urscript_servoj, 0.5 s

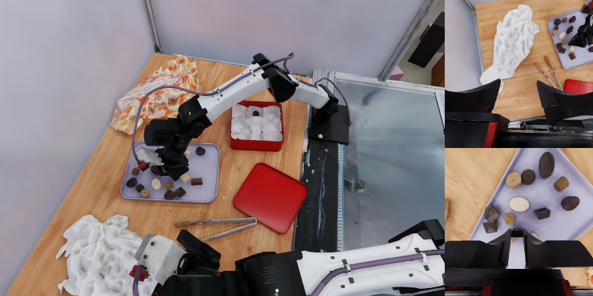R joints 38 144 125 -40 -5 -8, 455 58 31, 36 39 -85, 73 -68 0, 27. L joints 22 66 65 -44 23 22, 301 367 232, 75 -12 -64, -16 -99 0, 86. Camera 192 428 817, 14 -54 -83, -97 -24 -1
servoj([0.6546, 2.5077, 2.1822, -0.6902, -0.0826, -0.1386]) # right
rq_move(176) # right
servoj([0.3806, 1.1454, 1.1300, -0.7615, 0.4063, 0.3773]) # left
rq_move(0) # left

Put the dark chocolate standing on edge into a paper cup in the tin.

servoj([0.6513, 2.4601, 2.3795, -0.9339, -0.0712, -0.1283]) # right
rq_move(196) # right
